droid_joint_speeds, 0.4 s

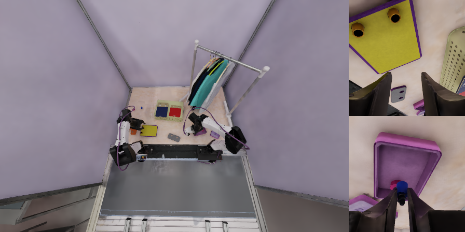R joints 39 75 45 -58 0 -77, 174 -210 61, 1 2 -100, 90 44 2, 15. L joints 17 60 44 -58 11 -59, 195 301 107, 30 -11 -95, 92 -25 31, 41. Camera -164 -15 962, 47 3 -88, 1 -100 -3

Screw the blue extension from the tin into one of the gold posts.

[0.29, -0.50, -0.02, 0.88, -0.44, 0.55, 1.00, -0.35, -0.54, -0.35, 0.81, 0.87, 0.45, 0.54]
